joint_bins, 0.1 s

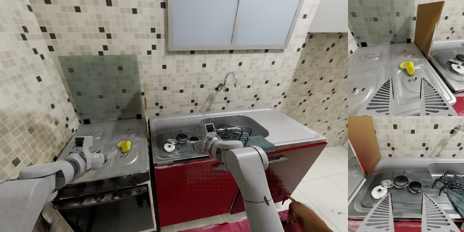R joints -47 2 -13 -128 -2 -74 1, 637 -91 120, 82 18 -54, 21 -98 0, 77. L joints 65 10 -22 -145 -9 74 -15, 543 350 131, 85 0 -53, 0 -100 0, 71. Base. Camera 48 25 616, 87 1 -50, 1 -100 0

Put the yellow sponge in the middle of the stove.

128 128 128 128 128 128 128 166 128 128 128 128 128 128 128 153 132 128 127
